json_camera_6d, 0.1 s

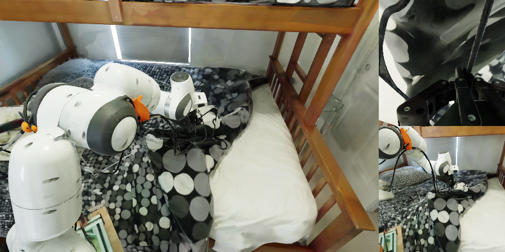R 15 -6 1029, 14 52 84, -79 -45 41, 7. Camera 906, 0 -76 -65
{"arm": {"position": [0.015, -0.006, 1.029], "rotation": [-0.591, 0.727, -0.350, -0.794, -0.448, 0.411], "gripper": 0.007}}

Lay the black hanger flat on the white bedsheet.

{"arm": {"position": [0.009, -0.004, 1.023], "rotation": [-0.590, 0.726, -0.354, -0.796, -0.450, 0.404], "gripper": 0.000}}
